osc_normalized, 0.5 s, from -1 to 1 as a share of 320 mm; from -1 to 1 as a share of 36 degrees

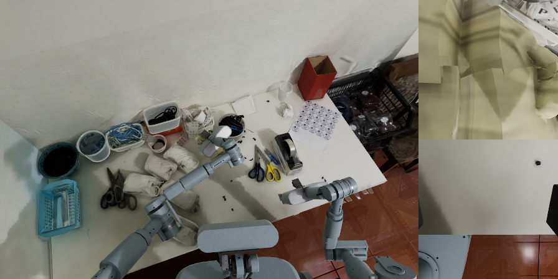R 384 -299 148, 30 8 -95, 24 -97 0, 88. L 694 37 115, 54 26 -80, 67 -71 22, 72. Camera 61 53 1254, 48 -2 -88, -8 -100 -2

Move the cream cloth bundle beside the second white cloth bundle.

[0.000, 0.000, 0.000, 0.000, 0.000, 0.000, -1.00, -0.259, -0.037, 0.063, -0.027, 0.091, -0.384, 0.29]
